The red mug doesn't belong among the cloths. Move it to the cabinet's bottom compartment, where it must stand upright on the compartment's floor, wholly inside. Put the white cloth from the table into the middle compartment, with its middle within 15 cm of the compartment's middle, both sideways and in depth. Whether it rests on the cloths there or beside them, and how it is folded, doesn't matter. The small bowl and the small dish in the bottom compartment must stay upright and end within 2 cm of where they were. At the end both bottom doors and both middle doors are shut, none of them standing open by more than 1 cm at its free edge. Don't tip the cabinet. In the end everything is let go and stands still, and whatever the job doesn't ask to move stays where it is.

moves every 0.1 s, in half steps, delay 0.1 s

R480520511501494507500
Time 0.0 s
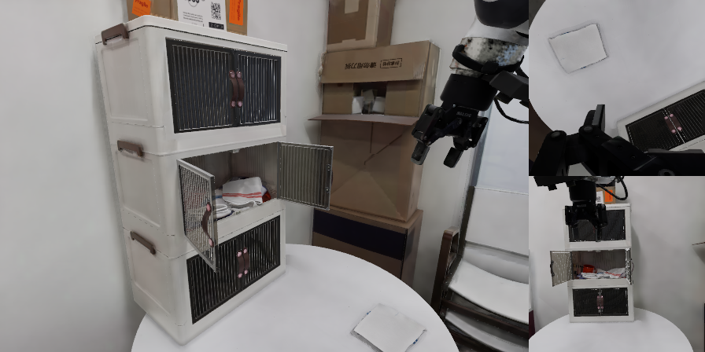C515 R579534383478596516408486462087e617481255

R459540523503490516500
R443558534503484523500
R450550531504486520500
R447552533503484523500
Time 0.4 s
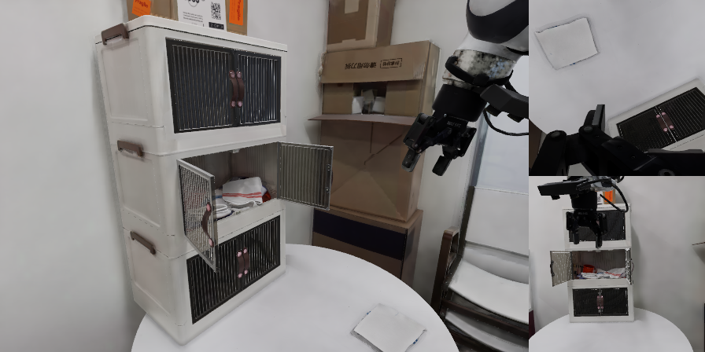C515 R574540385472595516411481459087e618480258

R442550537505484525500
R435556540506482529500
R450544533505486522500
R448548535505484522500
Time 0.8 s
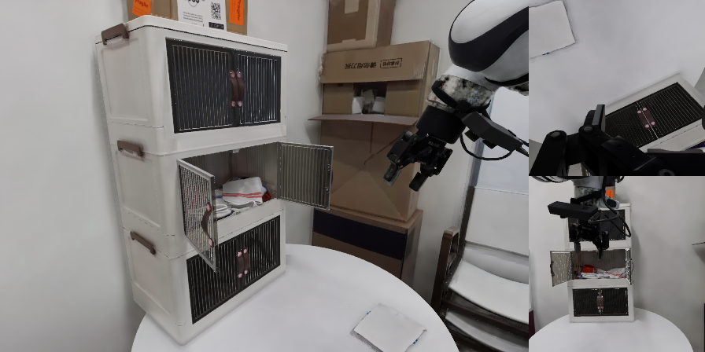C515 R566548390461591514417471453087e620478265

R445548537506484523500
R436554542507482528500
R451544535506486521500
R450548536506486521500
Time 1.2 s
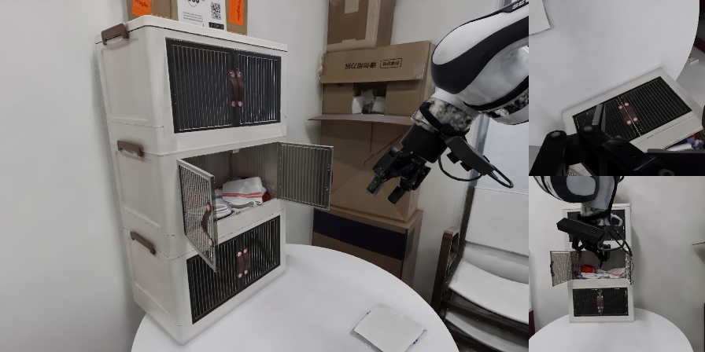C515 R558555394450586512424463446087e620476273

R446550539506484523500
R437556544507484528500
R455546540506488521500
R453548544508488516500
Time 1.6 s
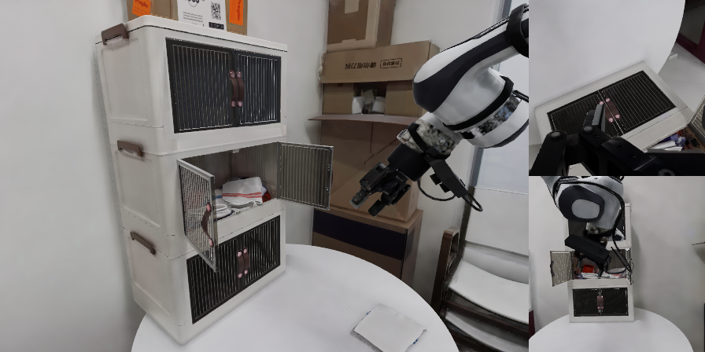C515 R550563397439579508433455441087e619474283

R447548549510486518500
R439552555511484522500
R455542550510488515500
R455548552510490512500
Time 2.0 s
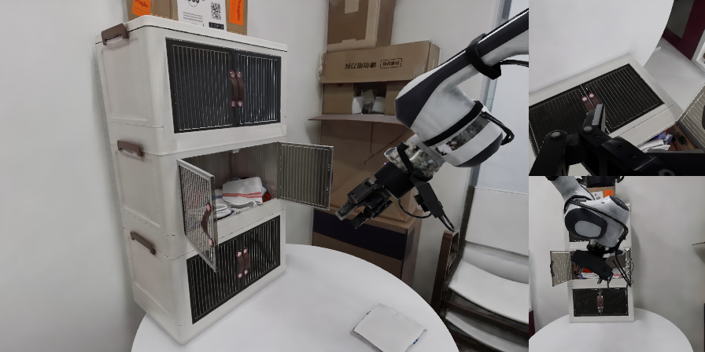C515 R542571401430572506443450436087e613473294

R448548553510490512500
R441552554511488514500
R456542547510490510500
R454548548512490505500
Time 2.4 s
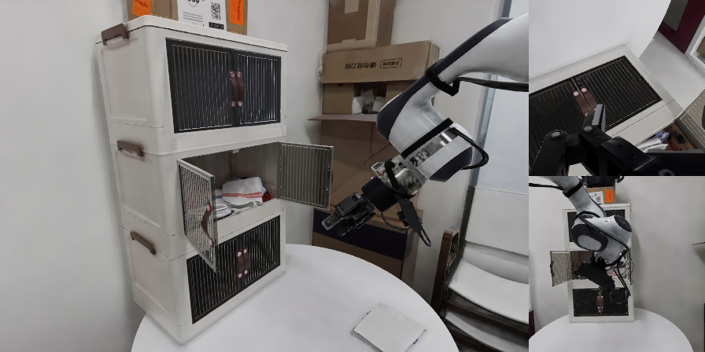C515 R535579406425566506449448432087e601473304

R448550550515492506500
R439556555518494509500
R435564556519496505500
R433570557521498503500
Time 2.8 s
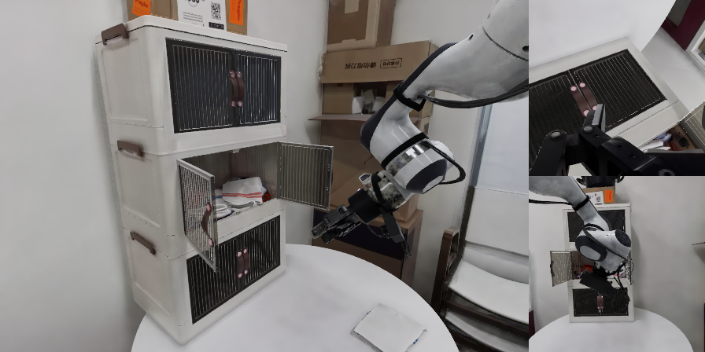C515 R528586411422563508452450428087e587475312

R432570556521498501500
R432568556524502498492
R436568558526506497492
R439564558528508493494
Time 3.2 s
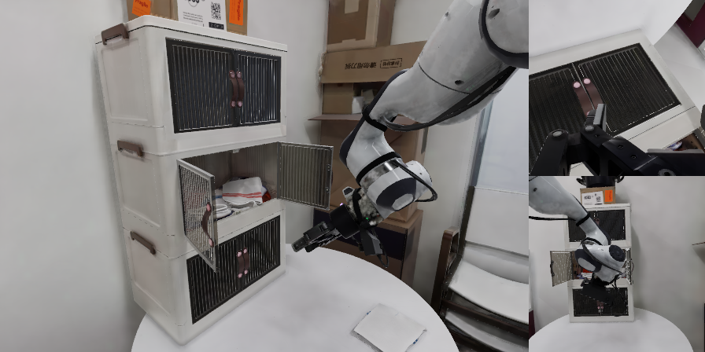C515 R518596416422561514452456424082e573480318

R442566558530512489500
R440566559533516486500
R440562557531516485500
R441566554533516483493
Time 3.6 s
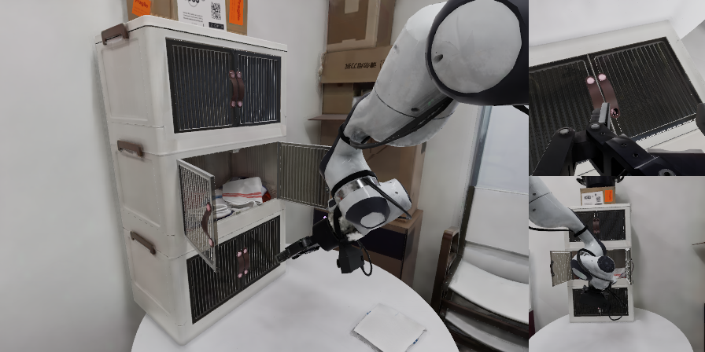C515 R509606423426561527446468422079e562486321

R441564554533518483493
R445562553530518483494
R460546543523512487500
R466540541520510486500
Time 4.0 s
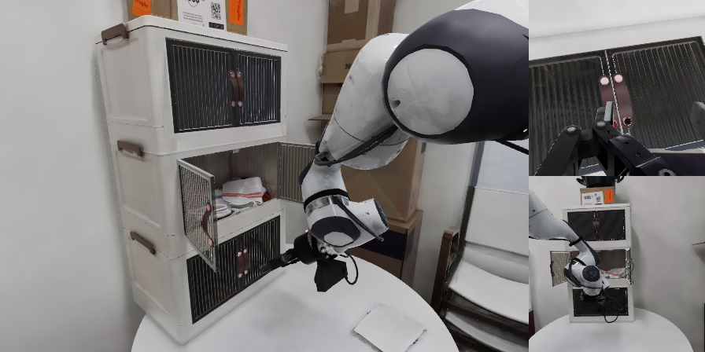C515 R501615428432561541438482424072e552493322

R473530540520510489500
R476526537518510490500
R476524530516510492500
R478520526514508491500
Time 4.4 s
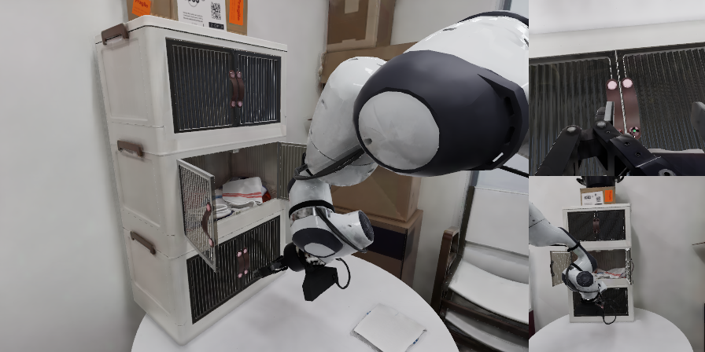C515 R497620432437560549433491426072e545499323

R481518524514508491500
R484514521512506493500
R485512520512506493500
R487512521512506493500
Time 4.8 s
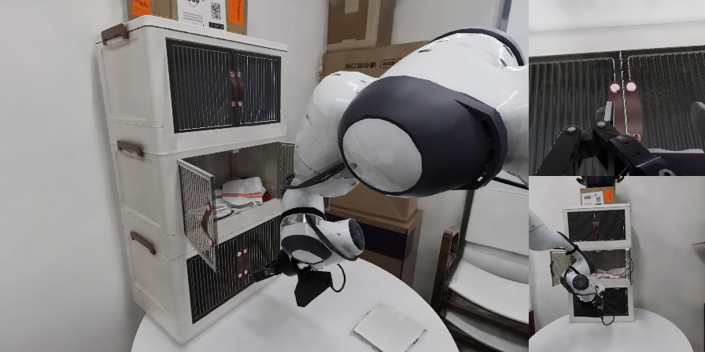C515 R494623433440560553431495427072e541503322

R488510520509506492500
R493506516508504494500
R496502514506504495500
R499498514506502495500
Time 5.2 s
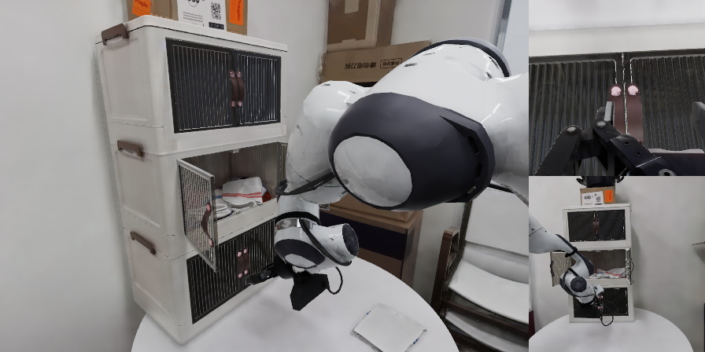C515 R493625434441559555430497428072e539505322

R500494513506502495500
R500494513506502495500
R502494512505502496500
R499496508
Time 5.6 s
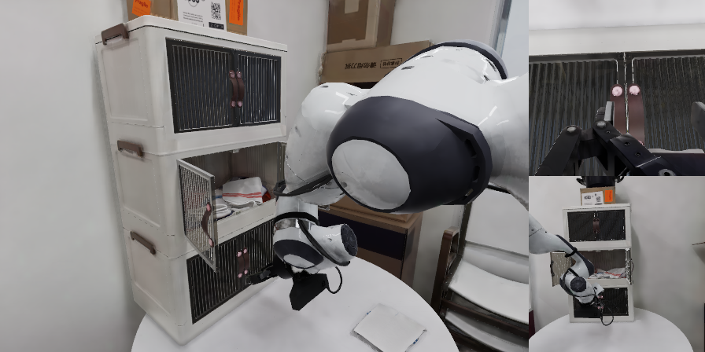C515 R493625435442559556430499429072e539506322

R499498506
hold
hold
hold
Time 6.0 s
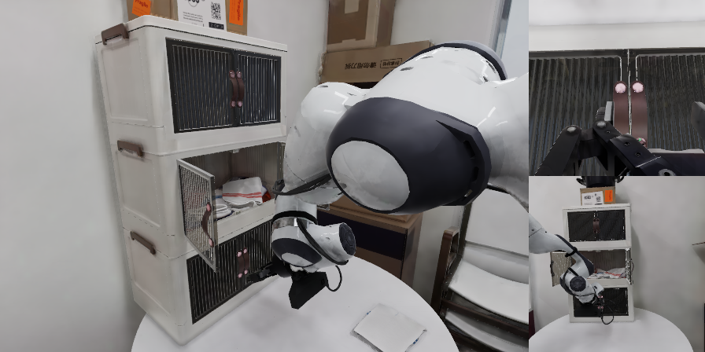C515 R492624436443559557430500429072e538506322

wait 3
R486506524501504502500
R471512550503510503500
R462518573504512505500
R454526586504514505500
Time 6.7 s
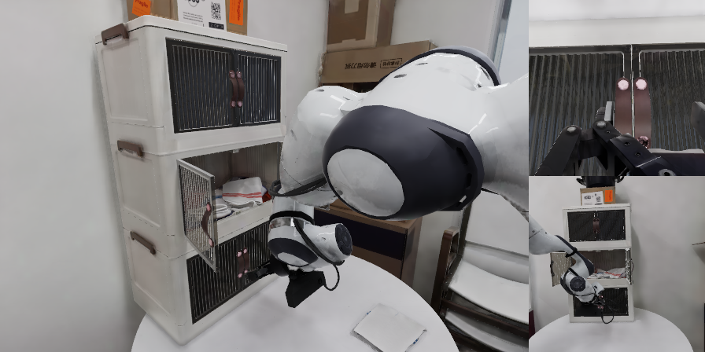C515 R490624440444557560428501431072e537510324

R457530580501512504500
R459530570498510504500
R464526558497508503500
R468520547497506503500
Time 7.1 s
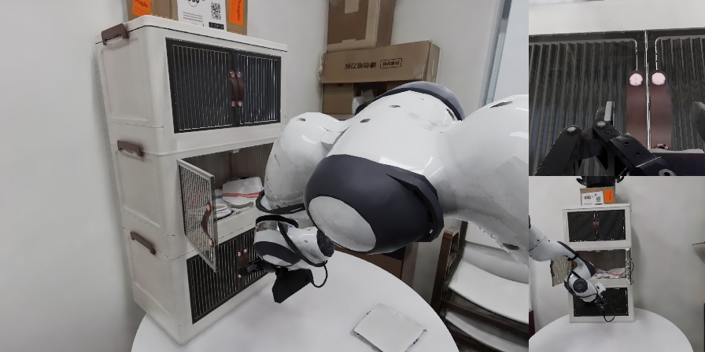C515 R484627450446556563425502434072e533518327

R476512537
R483508530
R497506531
R504500536
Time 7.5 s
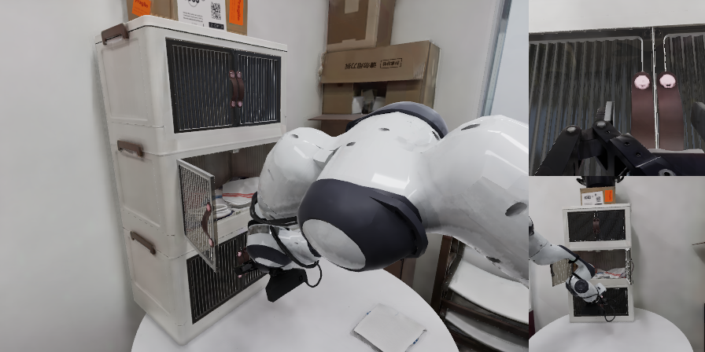C515 R482629453448556564424503435072e532523329

R509498542497500505500
R511496545497500505500
R509492536497498505500
R513490531498498507500
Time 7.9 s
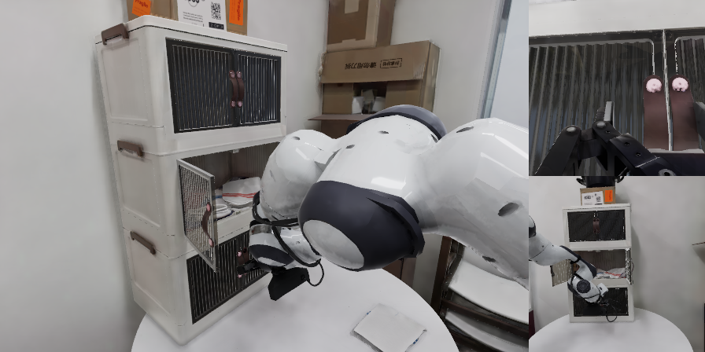C515 R484630455448557564424503435072e533523330

R521486522498500507500
R527482514498500507500
R537480504498500507500
R546480493498500507500
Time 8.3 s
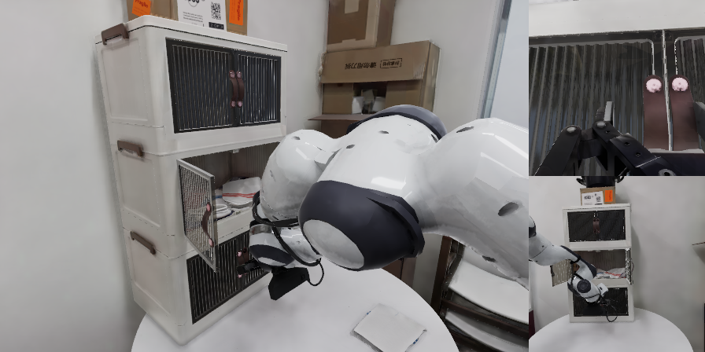C515 R484630455448557563424503435072e533523330

R555480478499498506500
R562478465
R562478452500490503500
R557478440500484503500
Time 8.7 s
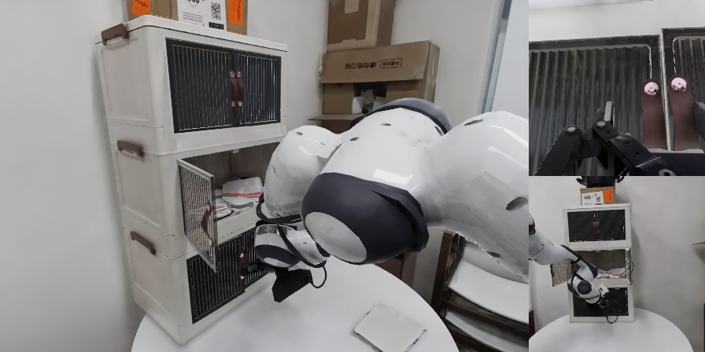C515 R486630452446557562425501434072e533521330

R529478437500472503500
R501478435497462503500
R465478433497454503500
R437478430495450504500
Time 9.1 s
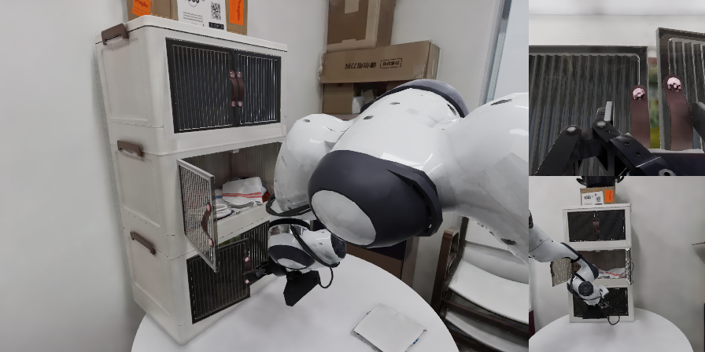C515 R488629446440557556433503425072e535516328

R447482442495462504500
R473484429495470504500
R496484416494474505500
R515482395494476502500
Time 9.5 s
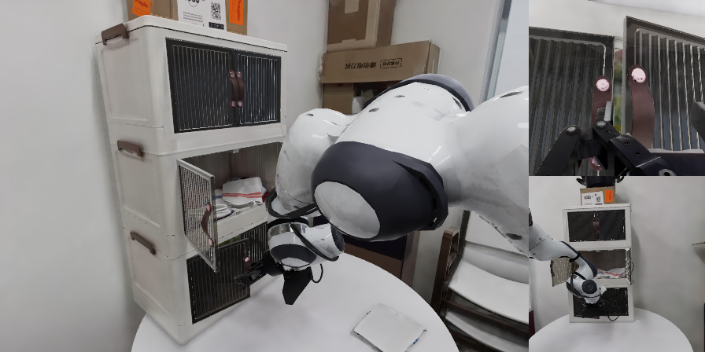C515 R481628439431557545448503415072e536513327

R525478379493478504500
R520476385494480505500
R511472375494480505500
R505470367492478506500
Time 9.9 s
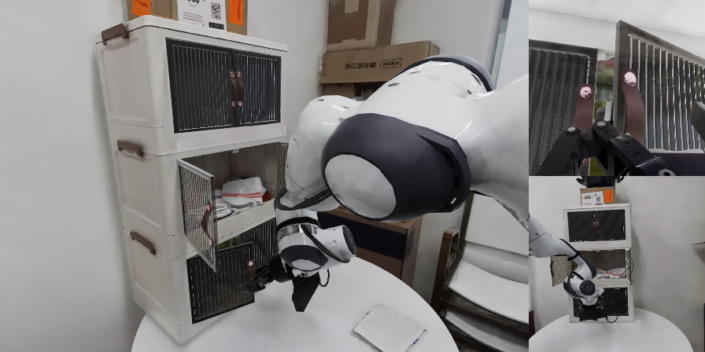C515 R486628431430558542451504413072e539508325

R496468366494478508500
R485464359494476508500
R475462353495474509500
R465460350495474509500
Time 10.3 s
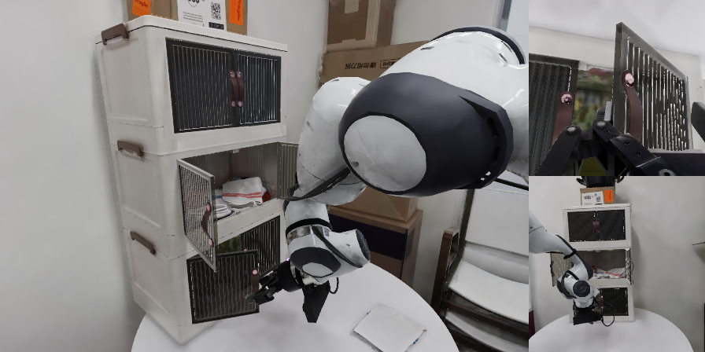C515 R491628419430560539454504411072e542501321

R451456349493474511500
R438454349495474512500
R435454380496476511500
R427452386497478513500
